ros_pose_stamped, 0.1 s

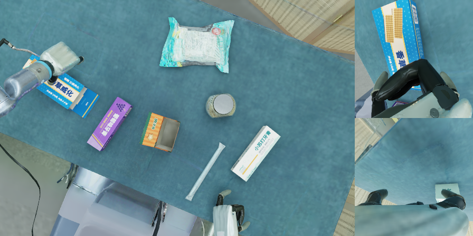R 264 -348 65, 37 -48 -79, 61 77 -18, 98, tips -12 74 131, -25 161 133, -25 77 86, -40 78 73, -56 70 69. L 451 332 94, -36 9 -93, 86 -35 -37, 97, tips 11 68 133, 25 154 140, 32 71 99, 44 75 81, 57 70 67. Camera 407 -81 1086, 5 2 -100, 39 -92 0
right_pose: {position: {x: 0.2640, y: -0.3482, z: 0.0649}, orientation: {x: 0.287, y: 0.902, z: -0.182, w: 0.265}}
right_gripper: {position: 0.0981}
right_thumb: {thumb_x: -0.0119, thumb_y: 0.0740, thumb_z: 0.1306}
right_index: {index_x: -0.0249, index_y: 0.1612, index_z: 0.1327}
right_middle: {middle_x: -0.0254, middle_y: 0.0770, middle_z: 0.0860}
right_ring: {ring_x: -0.0404, ring_y: 0.0780, ring_z: 0.0735}
right_little: {little_x: -0.0564, little_y: 0.0698, little_z: 0.0688}
left_pose: {position: {x: 0.4511, y: 0.3316, z: 0.0942}, orientation: {x: -0.813, y: -0.551, z: 0.127, w: 0.139}}
left_gripper: {position: 0.0974}
left_thumb: {thumb_x: 0.0112, thumb_y: 0.0684, thumb_z: 0.1333}
left_index: {index_x: 0.0249, index_y: 0.1541, index_z: 0.1404}
left_middle: {middle_x: 0.0320, middle_y: 0.0706, middle_z: 0.0985}
left_ring: {ring_x: 0.0439, ring_y: 0.0747, ring_z: 0.0808}
left_little: {little_x: 0.0573, little_y: 0.0703, little_z: 0.0671}

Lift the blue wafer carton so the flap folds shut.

right_pose: {position: {x: 0.2641, y: -0.3482, z: 0.0650}, orientation: {x: 0.287, y: 0.902, z: -0.182, w: 0.265}}
right_gripper: {position: 0.1024}
right_thumb: {thumb_x: -0.0118, thumb_y: 0.0745, thumb_z: 0.1304}
right_index: {index_x: -0.0249, index_y: 0.1606, index_z: 0.1329}
left_pose: {position: {x: 0.4468, y: 0.3698, z: 0.0931}, orientation: {x: -0.801, y: -0.576, z: 0.119, w: 0.109}}
left_gripper: {position: 0.1016}
left_thumb: {thumb_x: 0.0112, thumb_y: 0.0685, thumb_z: 0.1332}
left_index: {index_x: 0.0249, index_y: 0.1538, index_z: 0.1404}
